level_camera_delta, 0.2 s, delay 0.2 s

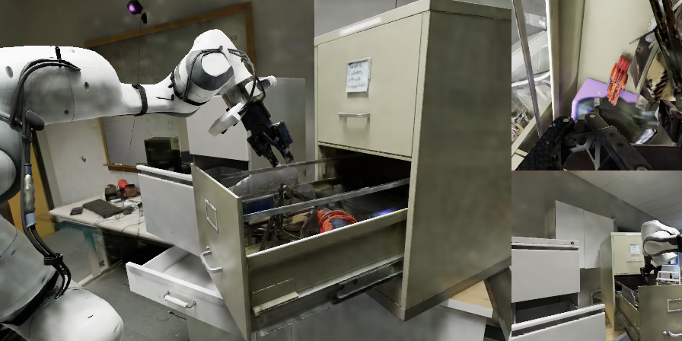R 60 157 700, 48 88 -2, -53 31 79, 60. Camera 589, -1 24 97, 100 5 0

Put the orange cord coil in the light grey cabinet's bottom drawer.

R555546519511512509501
